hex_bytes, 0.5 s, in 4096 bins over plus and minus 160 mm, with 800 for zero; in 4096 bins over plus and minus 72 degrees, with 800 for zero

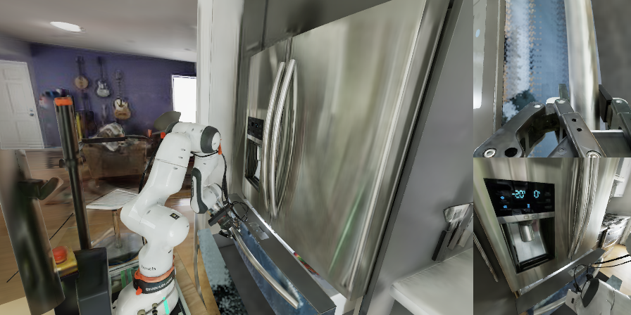R 58 703 956, 69 66 -29, -72 65 -25, 32. Camera 600, 2 26 97, 100 -7 0

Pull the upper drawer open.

A1ACC65097DC7D67F0FFF
